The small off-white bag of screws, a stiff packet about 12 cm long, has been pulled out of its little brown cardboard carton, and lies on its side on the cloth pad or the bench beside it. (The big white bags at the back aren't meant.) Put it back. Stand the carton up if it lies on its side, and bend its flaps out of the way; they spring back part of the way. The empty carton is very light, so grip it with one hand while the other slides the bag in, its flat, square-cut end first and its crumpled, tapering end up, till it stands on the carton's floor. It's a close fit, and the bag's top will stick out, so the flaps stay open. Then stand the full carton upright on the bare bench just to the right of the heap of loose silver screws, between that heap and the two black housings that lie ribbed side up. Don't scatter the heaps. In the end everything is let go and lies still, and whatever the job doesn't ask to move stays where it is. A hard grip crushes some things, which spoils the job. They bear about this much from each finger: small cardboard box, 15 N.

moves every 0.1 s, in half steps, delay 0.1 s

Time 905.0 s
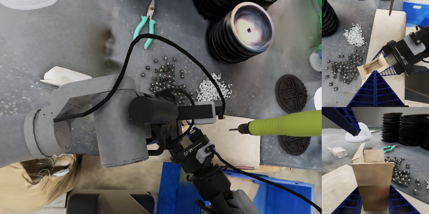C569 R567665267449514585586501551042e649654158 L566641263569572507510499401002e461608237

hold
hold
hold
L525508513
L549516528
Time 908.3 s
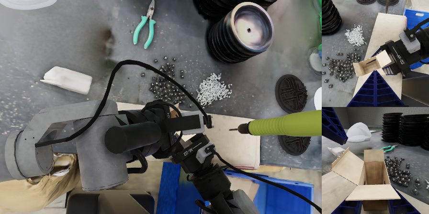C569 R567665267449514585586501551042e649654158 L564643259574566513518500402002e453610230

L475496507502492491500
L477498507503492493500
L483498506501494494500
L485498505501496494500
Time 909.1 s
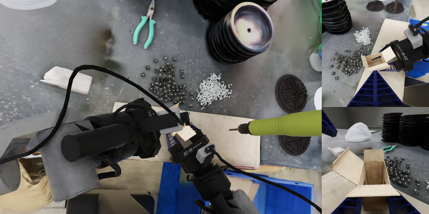C569 R567665267449514585586501551042e649654158 L557642261579558520526499403002e444609219

L491498506
L494500501
hold
hold
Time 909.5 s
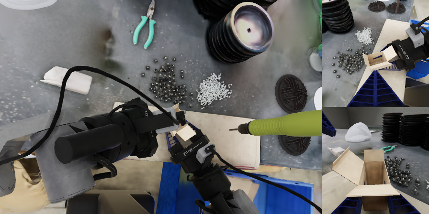C569 R567665267449514585586501551042e649654158 L555642262579557522527499404002e442609217

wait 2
L501498504502498498500e497500497
L503496516501496496500e500500500
L505496534501492494500e503500505
L509492553504488491500e506498511
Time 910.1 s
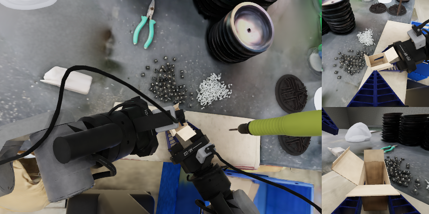C569 R567665267449514585586501551042e649654158 L556641264580555524529499404002e443609217

L512490565506486489500e509498514
L512490575505484487500e512496518
L510488586507482484500e513494522
L510488592511482483500e515492523
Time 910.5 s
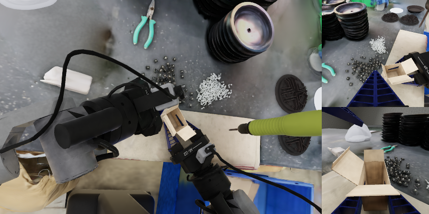C569 R567665267449514585586501551042e649654158 L558639278582546535539500408002e444608221

L508488594513482483500e518490525
L506490593515486484500e520490526
L503490589517490486500e520486528
L500492584518492488500e522484528
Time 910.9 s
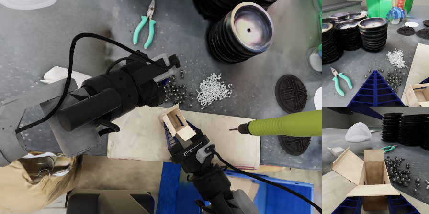C569 R567665267449514585586501551042e649654158 L559636297582532548549504413002e448606226

L497492572520498490500e522480528
L496496558521504493500e524478527
L494502546522510497500e524476526
L496508529521516502500e526474525
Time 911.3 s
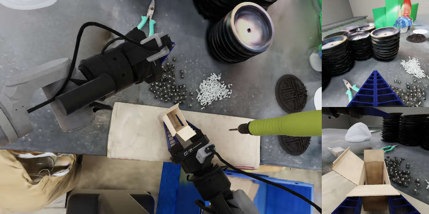C569 R567665267449514585586501551042e649654158 L559634310584518551549512414002e452601231

L491516514520520508500e525472523
L484524501517526513500e525468521
L475534489512530518500e525468519
L463542481507530523500e524466515
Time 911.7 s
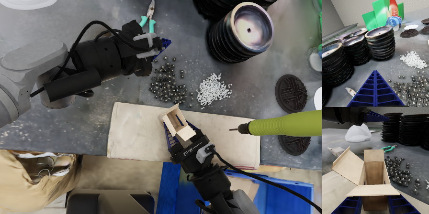C569 R567665267449514585586501551042e649654158 L557638311591517537532526409002e457596235

L449548474504532528500e523464513
L433552472499532533500e523464511
L418552471494528538500e520464508
L405546469490524541500e517464504
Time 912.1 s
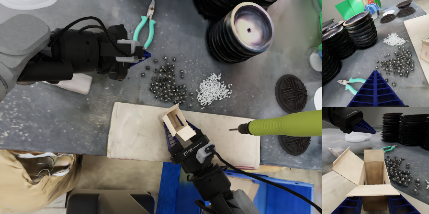C569 R567665267449514585586501551042e649654158 L546648304592536515504530405002e461589238

L395540469488520541500e517464503
L386532473486516542500e515466501
L384520476486510540500e517464503
L389508481488506537500e523458501
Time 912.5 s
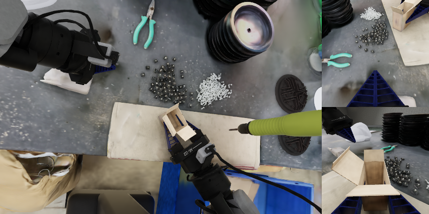C569 R567665267449514585586501551042e649654158 L525657296578562497482517403002e463584238

L398498481487504534500e530456506
L411492484488500529500e534454507
L426490489491498524500e537454508
L447490493496500517500e539456510
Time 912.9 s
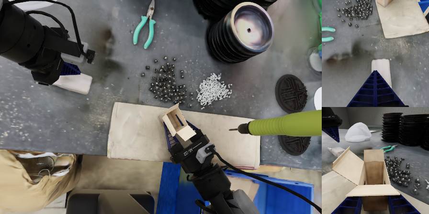C569 R567665267449514585586501551042e649654158 L505657291562578488478503403002e462582236

L469494498498500509500e539458512
L488496501e542462514
Le542462514
Le542462514
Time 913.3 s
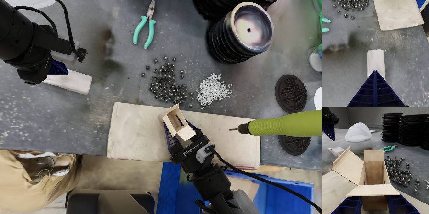C569 R567665267449514585586501551042e649654158 L499656291557581487477500403002e462581236

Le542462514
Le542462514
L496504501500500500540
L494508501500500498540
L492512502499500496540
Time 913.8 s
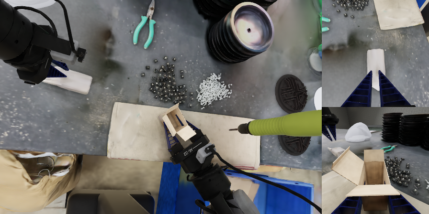C569 R567665267449514585586501551042e649654158 L499657291557581486477500403025e462581236

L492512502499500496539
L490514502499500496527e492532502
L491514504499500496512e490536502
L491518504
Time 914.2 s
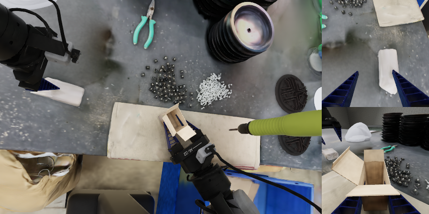C569 R567665267449514585586501551042e649654158 L497660291559580485477499403073e461585237

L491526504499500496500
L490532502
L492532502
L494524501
